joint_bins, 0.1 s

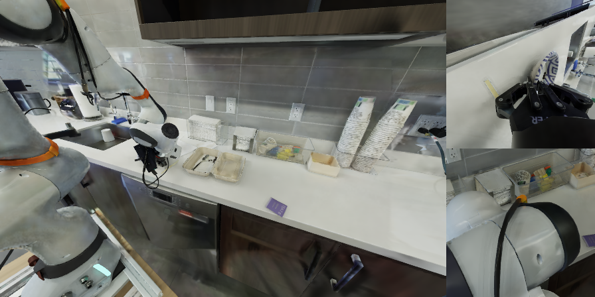R joints -50 0 66 -153 83 142 -49, 400 216 25, 11 66 -74, 10 73 67, 13. Camera 35 -461 492, 74 47 -49, 55 -84 3

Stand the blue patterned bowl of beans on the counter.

127 128 129 128 128 128 128 38
